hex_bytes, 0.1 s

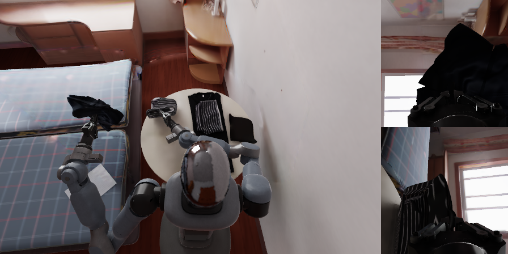R -201 1074 710, -60 15 79, -2 -98 17, 9. L -467 817 520, 5 3 100, 2 100 -4, 10. Camera 1257, 0 88 48, 100 0 0

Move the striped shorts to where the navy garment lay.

8257717BE8207E3815FFF800800800800800800FFF
